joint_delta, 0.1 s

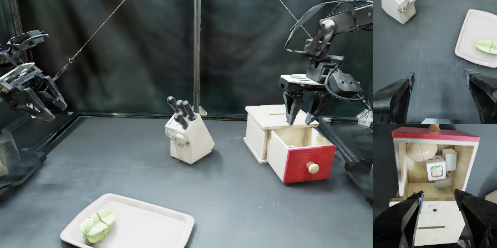R joints -28 -26 45 3 64 -137, 105 -262 135, 1 11 -99, -32 94 10, 40. L joints -6 -77 68 12 50 -16, 16 291 181, 6 -76 -65, -100 -9 1, 69. Camera -583 -35 416, 92 6 -40, 7 -100 0

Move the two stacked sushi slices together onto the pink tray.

R511491562498417477501
